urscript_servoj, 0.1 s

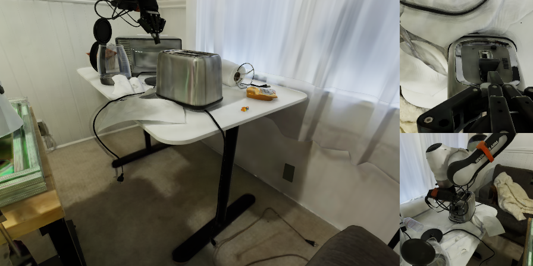R joints 21 12 1 -117 -24 123 115, 549 142 216, 4 -32 -95, 98 20 -3, 0. Camera 105 -653 279, 58 67 -47, 77 -64 3
servoj([0.3595, 0.2049, 0.0148, -2.0403, -0.4153, 2.1421, 2.0017])
rq_move(255)

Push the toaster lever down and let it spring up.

servoj([0.3356, 0.2287, -0.0152, -2.0673, -0.4638, 2.2209, 2.0130])
